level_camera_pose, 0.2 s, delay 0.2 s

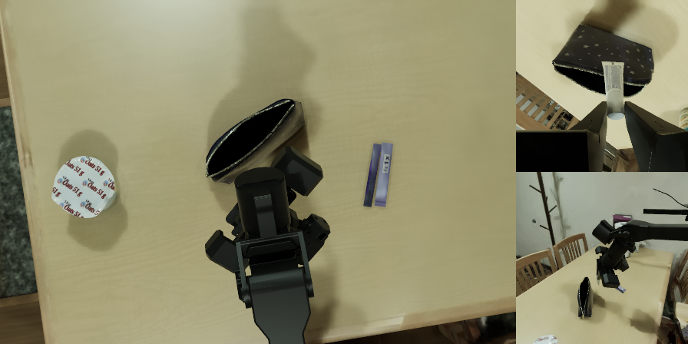R -8 992 54, -10 86 50, -60 35 -72, 12. Camera 1213, -1 100 8, 100 1 0
R498748263490586550440535428012

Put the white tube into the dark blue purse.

R492750277488586550417519447004
